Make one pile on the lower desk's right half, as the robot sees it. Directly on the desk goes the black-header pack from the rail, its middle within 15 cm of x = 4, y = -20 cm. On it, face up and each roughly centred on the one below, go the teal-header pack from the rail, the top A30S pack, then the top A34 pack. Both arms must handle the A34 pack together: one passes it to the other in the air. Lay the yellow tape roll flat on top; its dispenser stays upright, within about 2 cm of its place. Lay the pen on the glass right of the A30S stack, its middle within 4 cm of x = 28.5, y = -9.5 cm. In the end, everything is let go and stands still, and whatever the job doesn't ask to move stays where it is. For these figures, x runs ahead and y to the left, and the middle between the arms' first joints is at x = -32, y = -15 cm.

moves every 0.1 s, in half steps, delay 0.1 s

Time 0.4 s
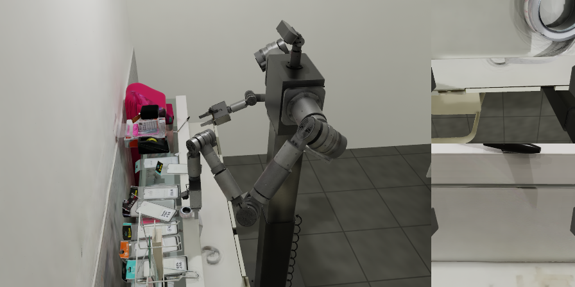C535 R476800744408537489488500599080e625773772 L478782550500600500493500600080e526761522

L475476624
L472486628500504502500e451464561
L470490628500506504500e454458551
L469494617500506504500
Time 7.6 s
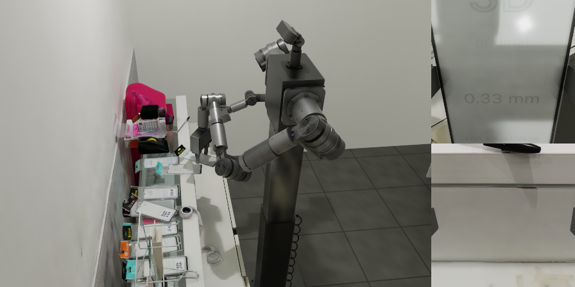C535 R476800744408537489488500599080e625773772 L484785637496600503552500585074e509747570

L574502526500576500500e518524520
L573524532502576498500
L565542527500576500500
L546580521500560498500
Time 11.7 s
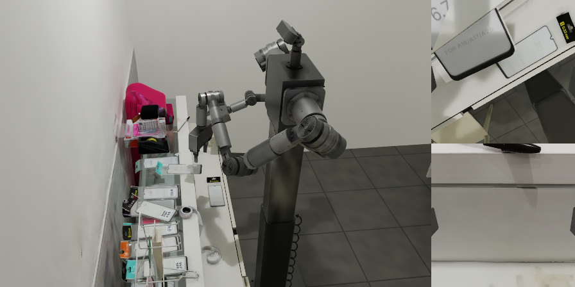C535 R476800744408537489488500599080e625773772 L477784637496600502539500592080e515752579

L418504479500444500500e468454482
L449516485498468500500e474468475
L473524487498486502500
L493528493
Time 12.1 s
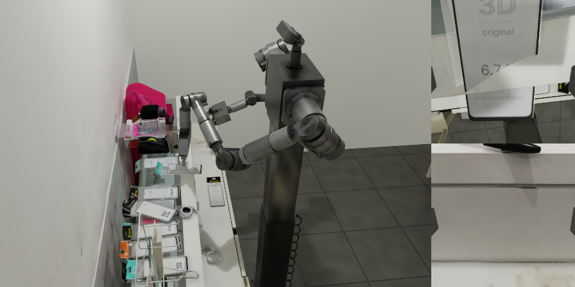C535 R476800744408537489488500599080e625773772 L461786633496600501504499600080e509744577

L500518500
L500506500e493494489
Le491490489
L498498496
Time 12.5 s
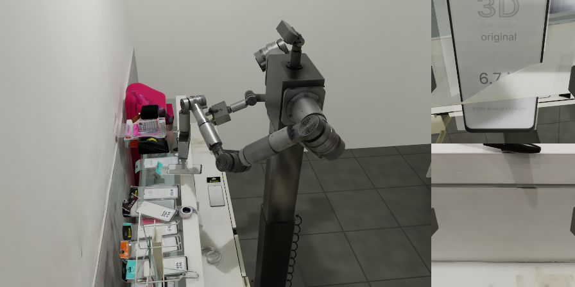C535 R476800744408537489488500599080e625773772 L461789633496600501503499600080e509745576

hold
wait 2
L500516500
L498532498
L500538498
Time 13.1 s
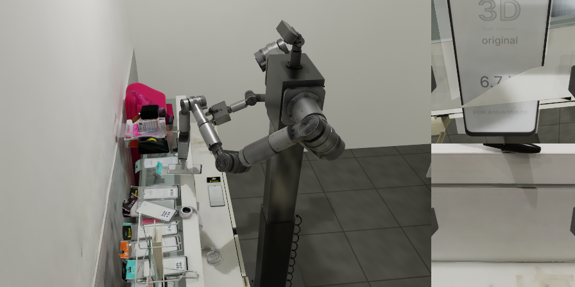C535 R476800744408537489488500599080e625773772 L461791633495600501503499600080e509745575

L502536498
L502528498e498502486
L502520498e496498485
L499508494
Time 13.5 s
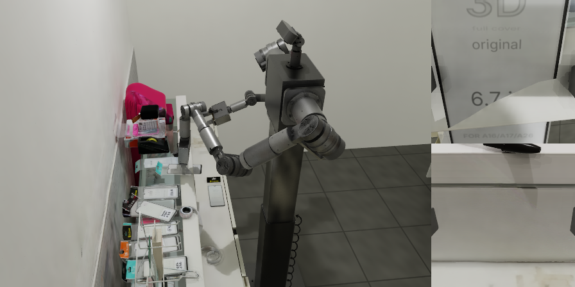C535 R476800744408537489488500599080e625773772 L461797633496600501503499600080e510747573

hold
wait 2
L500502500500500500495
L500502500500500500495
L500500500500500500489
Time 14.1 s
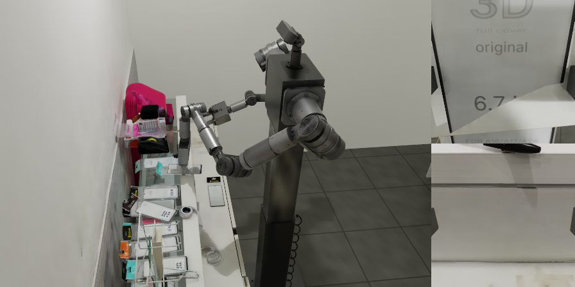C535 R476800744408537489488500599080e625773772 L461798633496600501503500600077e510747572

L500500500500500500489
L500500500500500500490
L500500500500500500495
L500500500500500500495
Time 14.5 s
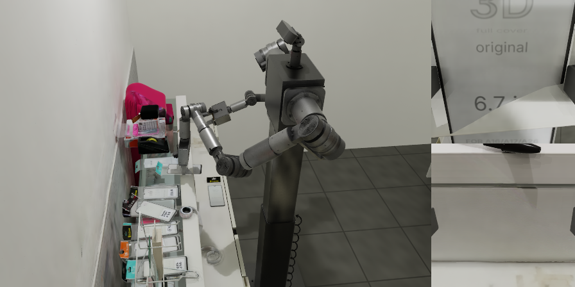C535 R476800744408537489488500599080e625773772 L461798633495600501503500600074e510747572

L500480500500500500495
L500460500500500500505
L498450502
L498450502
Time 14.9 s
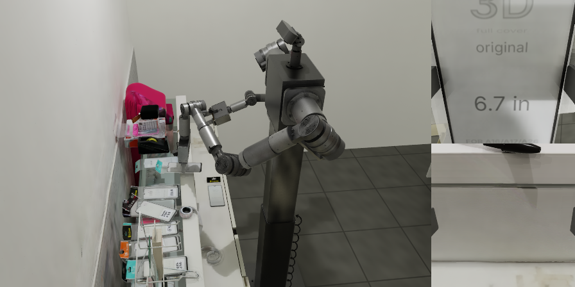C535 R476800744408537489488500599080e625773772 L461794632496600500503500600074e509745572

L498470502
L498490502
hold
hold
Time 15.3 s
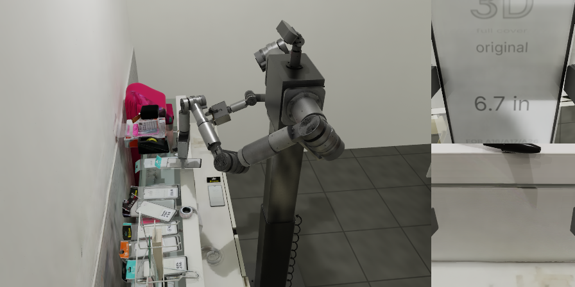C535 R476800744408537489488500599080e625773772 L461789632495600500503500600074e508743573

L528494503500510500500
L554492506500520500500
L583494517500546500500
L604494523500568500500
L594496526500578500500
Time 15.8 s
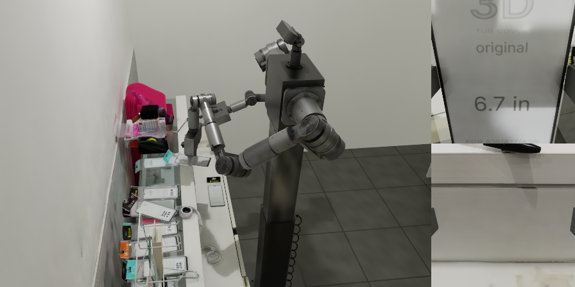C535 R476800744408537489488500599080e625773772 L474786635495600502528500596074e509746572

L576500526500582500500
L564506525500580500500
L560510524500580500500
L554536524500578500500e526536517
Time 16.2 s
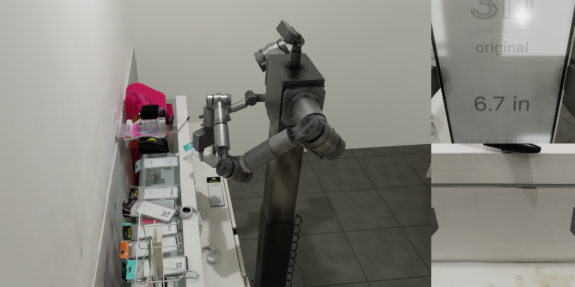C535 R476800744408537489488500599080e625773772 L490787641498600504579499562074e511749571

L548560523498576500500e557574534
L540600522500556496500
L520626518500536496500
L512638503498520498500e578582506
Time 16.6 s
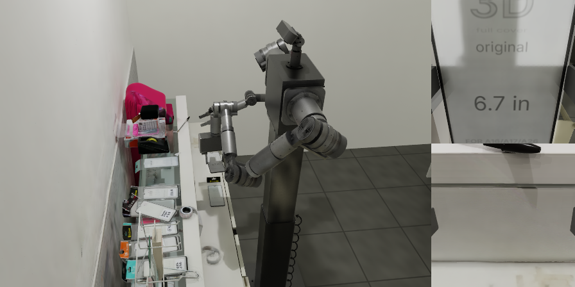C535 R476800744408537489488500599080e625773772 L497801645498600505599501517074e519760574

L512638503500512498500e574572502
L512638501500506496500
L511636495
L507624493e556540504
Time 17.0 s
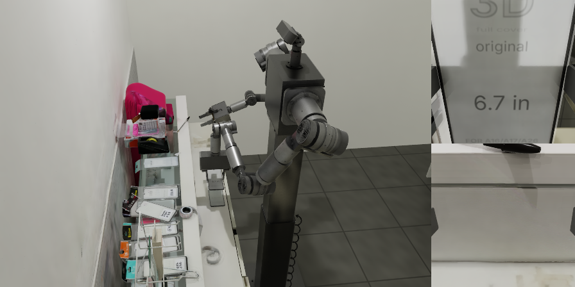C535 R476800744408537489488500599080e625773772 L497829647499600506600500509074e532773574

L507614495e559538516
L512576501
L510542499
L504518500498500500514e521510512
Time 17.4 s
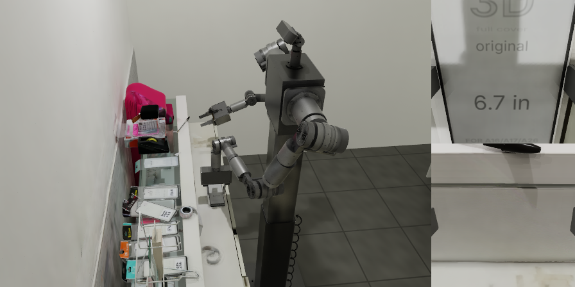C535 R476800744408537489488500599080e625773772 L498848646500600505600500509074e541779575

L502506498498500500507e517508512
L506500505
hold
hold
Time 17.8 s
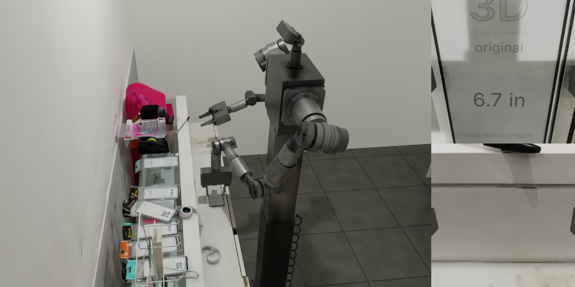C535 R476800744408537489488500599080e625773772 L498850646499600504600500509080e543780576

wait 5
L500474498
L500448498
L498416480502494500500
L495392457502490500500e503504492
L494386445502490502500e499502490
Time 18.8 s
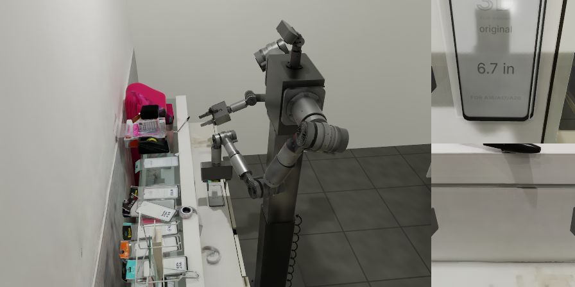C535 R476800744408537489488500599080e625773772 L498836642500600504599499511080e542780575

L498388445502490500500
R499498476496504496500 L490392439502486500500
R497498449493508491500 L479392433502482502500
R491488411485516486500e485530297 L470402422502478502500
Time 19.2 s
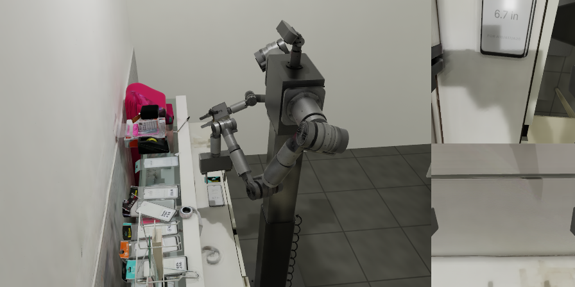C535 R477801741409540490490501599080e624775764 L498813629500600504598499520080e539778573

R488488386480522480500e473514244 L463408418502474502500e445468454
R486482372474526479500 L455414413502470500500e436460441
R486480366474524479500 L446418402498470502500
R490476364473528475500e439476357 L446422404500468502500
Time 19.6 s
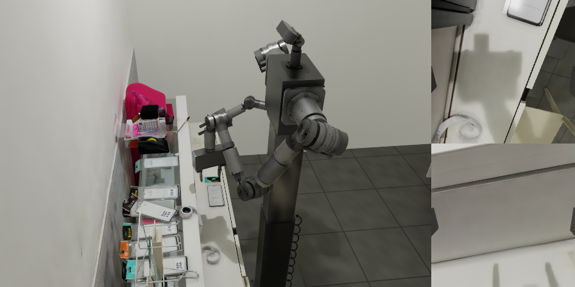C535 R476801719415553498506512599080e618777722 L491795611500600505592498539080e530772565

R492472364471530471500e405530450 L448424406502468502500e446452440
R488454372473530471500 L438436405500464502500e444446420
R485446374471534469500 L423448393498462502500
R485434374467538466500e255540482 L416468397500462502500
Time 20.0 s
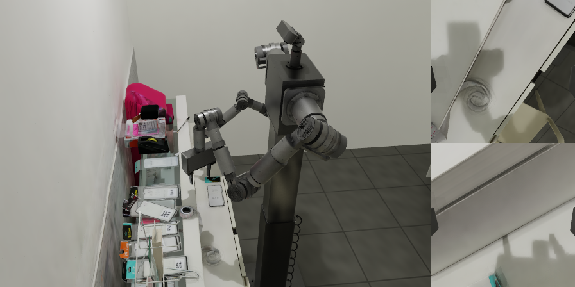C535 R477798693433574504536528589080e596778704 L479781592499600505579498561080e520764554

R485428380466540464500e232506484 L412484402500460502500e471450416
R483424392466542462500 L408494404498458500500e473448415
R487424394464542460500 L405498395498458500500
R492426390462542458500e319418483 L410500404500460500500
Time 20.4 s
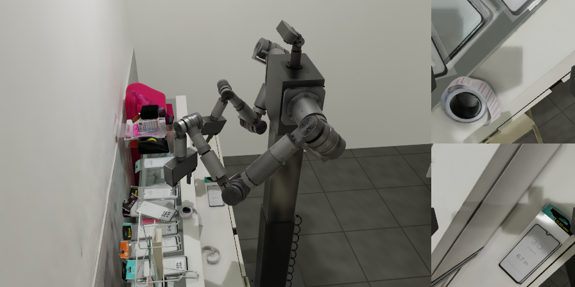C535 R479787668462592498572531562080e549778699 L460779572497600505559498581080e514754540

R493430395464544456500e352416490 L415500408498462500500
R494436401464544456500 L440510437498472500500
R501438400463544454500 L466522462500484500500
R505452418470534463500e446452498 L488528485500494500500e504500484
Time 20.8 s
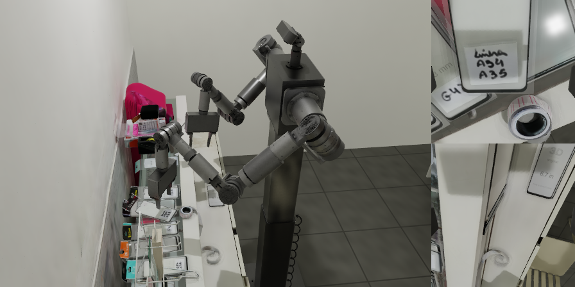C535 R479774645492597478596514525080e522763696 L445781557496600503538498592080e511747533

R500464442478522476500 L499526494
R497482474491512489500 L500516496
R499494492e492494503 L500506498
hold
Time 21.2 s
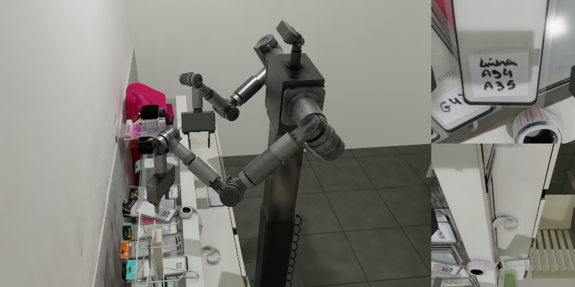C535 R480768634503594466600500509080e516756695 L444785556496600504537498593080e512748531

hold
hold
hold
L500518500
L498536500
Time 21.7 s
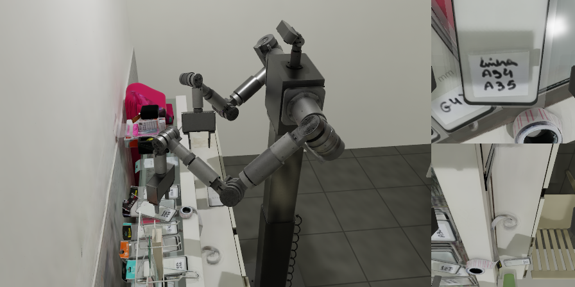C535 R480768634503594466600500510080e516756695 L444785556496600504536498593080e513749531

L500544498
L502542498
L502532500
L502522500
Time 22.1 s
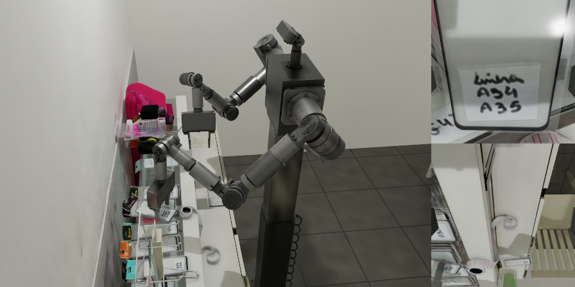C535 R480768634503594466600500510080e516756695 L444793556496600504536498593080e515752531

L502512500
L502504500
hold
hold
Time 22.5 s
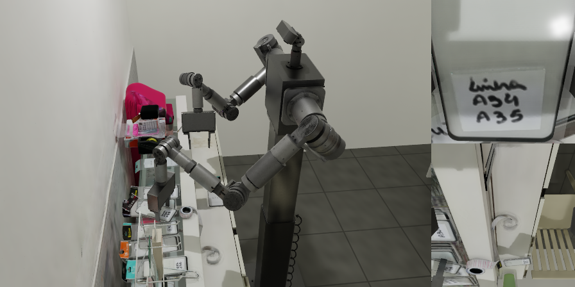C535 R480768634503594466600500510080e516756695 L444795556496600504536498593080e515753531

L500500500500500500495
L500500500500500500495
L500500500500500500489
L500500500500500500489
L500500500500500498490
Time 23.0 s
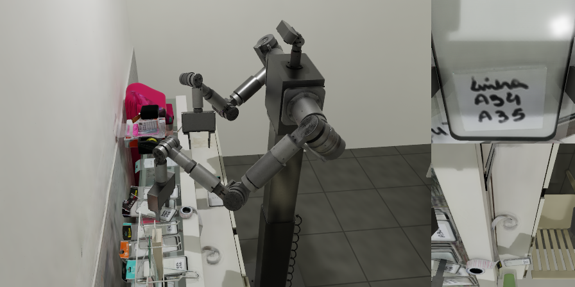C535 R480768634503594466600500510080e516756695 L444795556496600504536498593074e515753531

L500500500500500500495
L500500500500500500495
L500480500500500500495
L498460500500500500505
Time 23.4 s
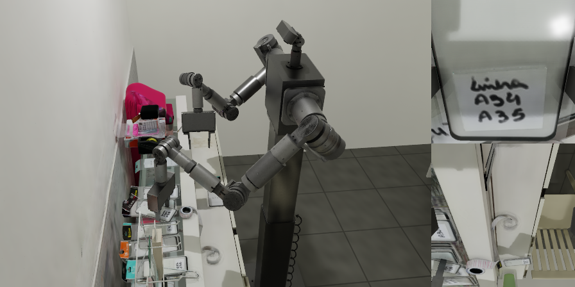C535 R480768634503594466600500509080e516756695 L444795556497600503536498593074e515752531

L498450500
L498448500
L496470502
L496490502
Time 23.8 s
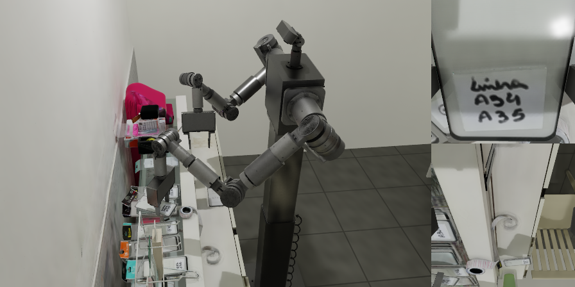C535 R480768634503594466600500509080e516756695 L444786555497600503537498593074e513749531

hold
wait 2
L516496520500516500500
L532492540500530500500
Re482502522 L551490570500550500500
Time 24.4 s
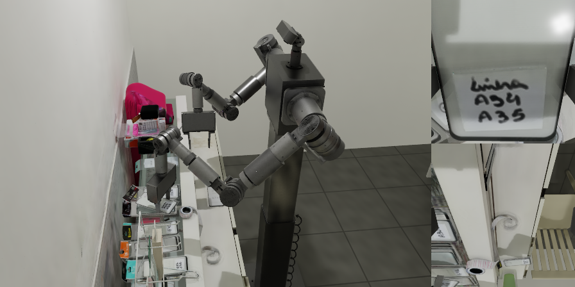C535 R480768634503594466600500509080e515756696 L446785558497600503543498590074e513749532

Re475500527 L566488594500566500500
R493502507 L574490602500568502500
L576492603500564502500
R504500498 L578496603500558500500
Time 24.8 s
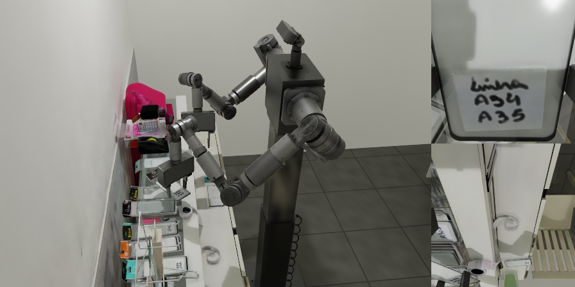C535 R479768634502594466600501509080e513756698 L460782577498600504579499562074e513752536

Re473498529 L576498603500554500500e495504528
R502504484e473494523 L576500603500552500500e491498527
R497510474 L574498596498550502500
R509516457 L560498579500540502500
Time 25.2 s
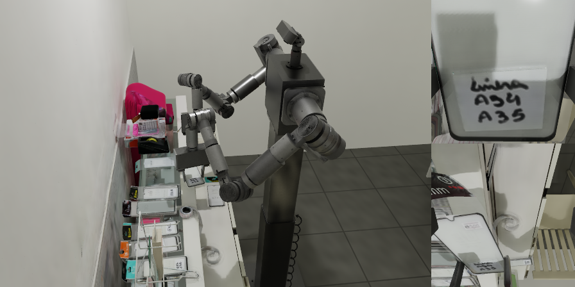C535 R479769632502594466600501509080e510756700 L476782598500600504596499526074e513754543

R513522449 L544500561500528500500
R512530465e495504508 L521500530500514500500e493492507
R508534485e492512521 L507500511e493490493
R500524500
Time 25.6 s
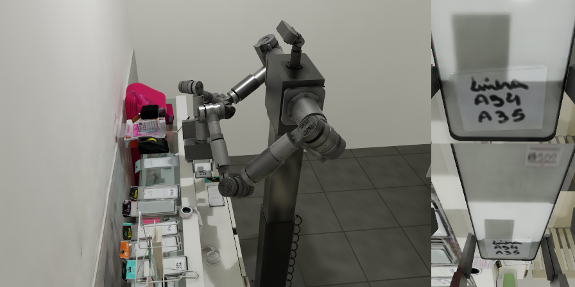C535 R480774624502594466600501510080e512755698 L484782608500600505600499509074e512754549

R504508500
R506502499
R506500499
R504500498
R504502498
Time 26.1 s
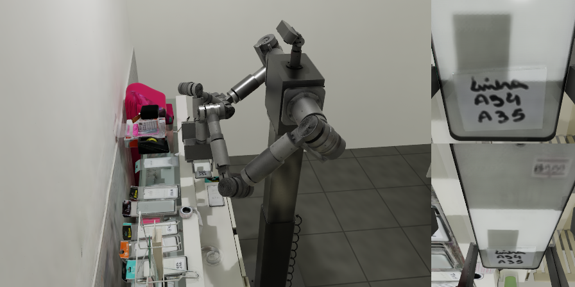C535 R480775624502594466600501510080e511756700 L484782608500600504600500509074e512753548

hold
hold
hold
hold
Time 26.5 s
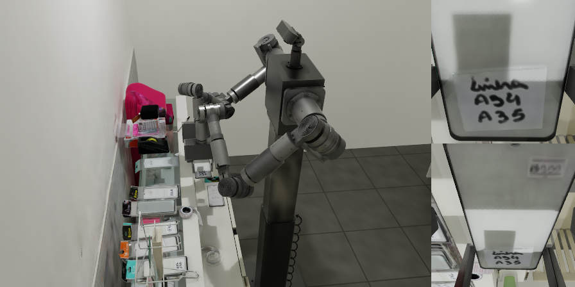C535 R480776624503594466600501510080e511756700 L484782608500600504600500509074e512753548

hold
R506508501
R512516501
R510520501
R504520500
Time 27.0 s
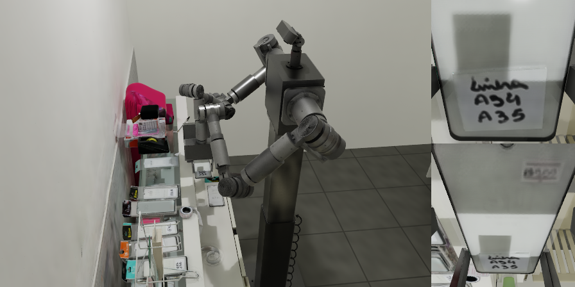C535 R482777624503594466600501510080e512758701 L484782608500600504600500509074e512753548

R500512500e490504515
Re489500513
R498502504
hold
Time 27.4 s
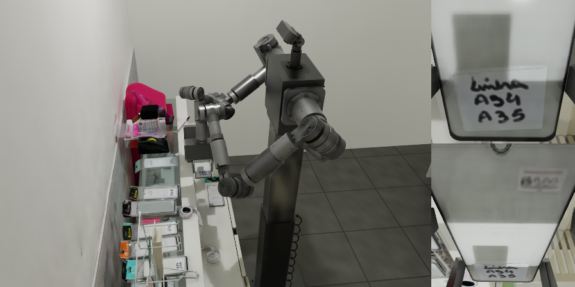C535 R482780624503594466600500510080e511759703 L484782608500600504600499509074e512753548

hold
R500504500
R500508500
R500506500500500500494
R500502500500500500494
R500500500500500500487
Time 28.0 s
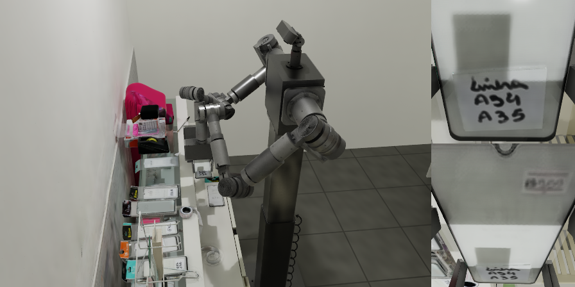C535 R482780624503594466600501509076e511759703 L484782608500600504600499509074e512753548

R500500500500500500488
R500500500500500500490
R500500500500500500494
R500500500500500500494
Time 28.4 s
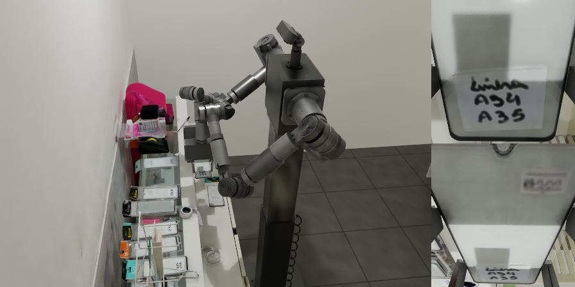C535 R482780624503594466600501509074e511759703 L484782608500600504600499509074e512753548

R500500500500500500494
R500500500500500500504
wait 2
L500500500500500500514
L500500500500500500507
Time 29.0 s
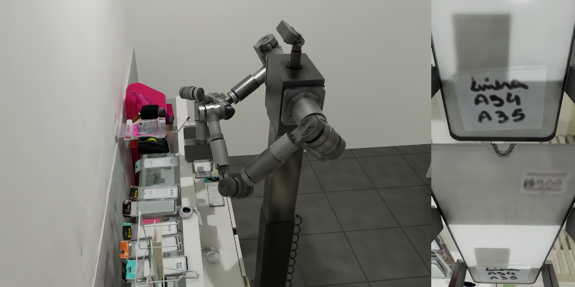C535 R482780624503594466600501509074e511759703 L484782608500600504600499509076e512753548

hold
hold
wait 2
L497480494500498500500
L492460485500496500500
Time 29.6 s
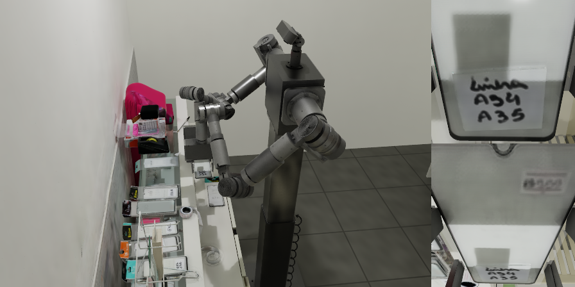C535 R482780624503594466600501509074e511759703 L484781607500600504600499509080e511752548

L468468478500470500500
L446486474500446500500e488476483
R501500526e487508529 L435500471500434500500e490478481
R503498551e483516544 L425504464500426502500
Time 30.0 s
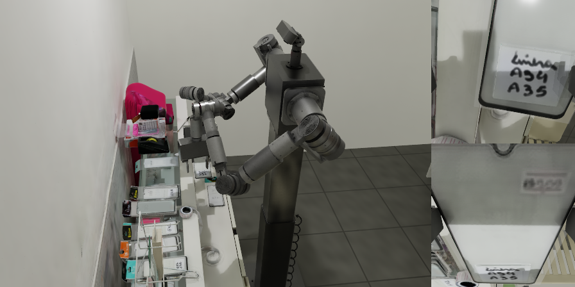C535 R482780625503594465600500510074e511760704 L476777603499600504593499536080e509749547

R499498586 L425508468500422500500
R503496607 L425508470500422498500
R502498617 L425508472500424500500e489480505
R504498617 L427508472500424500500e487476505
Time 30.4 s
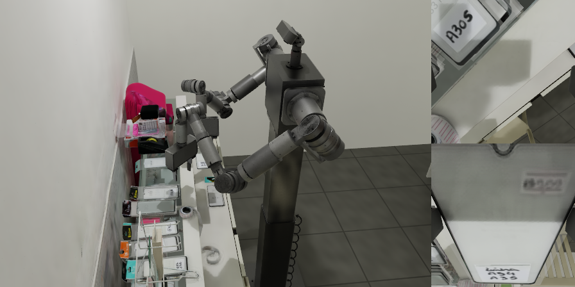C535 R483779643503594466600501510074e509765716 L460778596497600503557499582080e508746547

R504496617 L425514472500424500500
R503496619 L422520478500424500500
R503496619 L443532488500446500500
R503496619e496514596 L462542496500468500500
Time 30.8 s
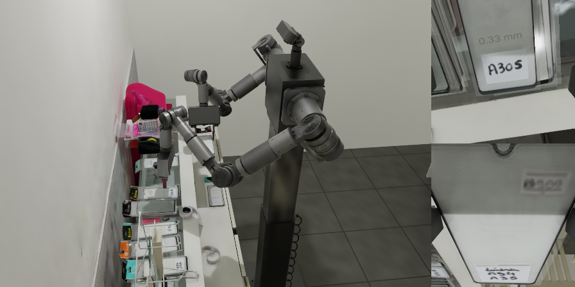C535 R485778667503594466600501510074e509770731 L444782591495600500505500600080e506742550

R502496617e495508602 L484538500500486500500e498498496
R499498621 L498530500e501500486
R502498595 L500516496
R501498570 L500506498
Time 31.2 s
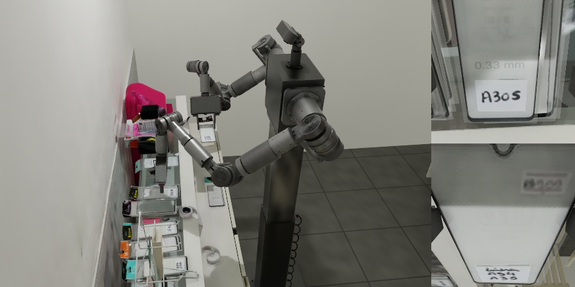C535 R486777690503594466600501510074e509772749 L440789591495600500495500600080e505742550

R500500536e496494554
R499502512e494492538
R497502508
hold
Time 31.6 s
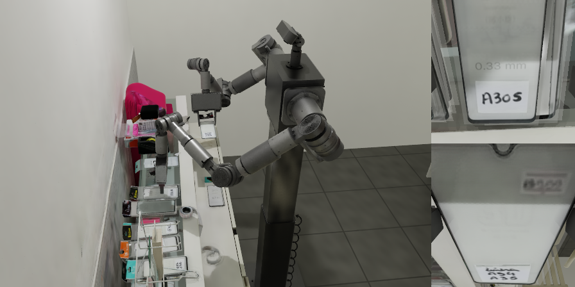C535 R487777697503594466600500509074e509772757 L440789591495600500495500600080e506742550

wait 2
L500518498
L500536496
L502544496
L502544498
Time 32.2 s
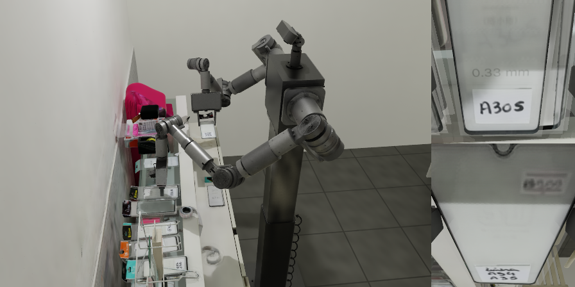C535 R487777697503594466600500509074e509772757 L440793591495600500495499600080e506744549

L502536498
L504526498e501502488
L502508498e497494488
L500494496
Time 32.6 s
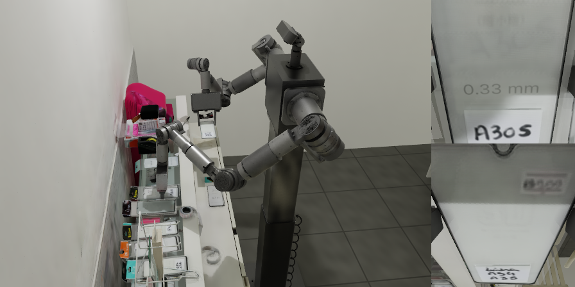C535 R487777697503594466600500509074e509772757 L440799591495600501495499600080e508746548

L500496498
hold
hold
hold
L500500500
L500498500
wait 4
L500500500500500500495
L500500500500500500495
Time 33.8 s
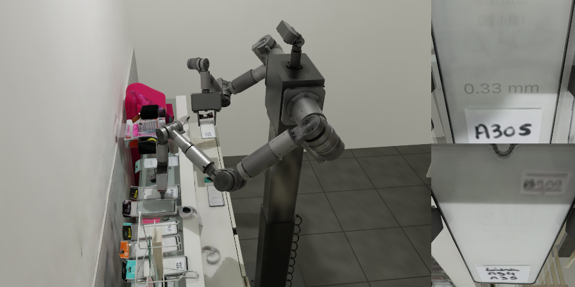C535 R487777697503594466600500509074e509772758 L440799590495600500495500600079e507745548

L500500500500500500489
L500500500500500500489
L500500500500500500490
L500500500500500500495
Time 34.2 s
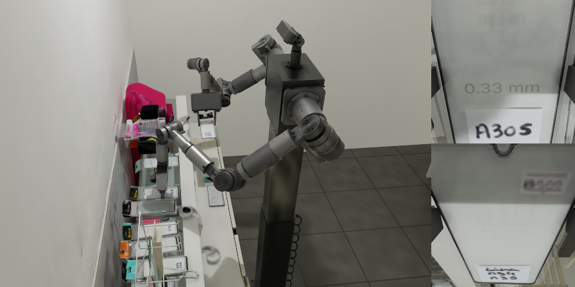C535 R487777697503594466600500509074e509772758 L440799590495600500495500600074e507745548

L500500500500500500495
L500480500500500500495
L500460500500500500505
L498450502
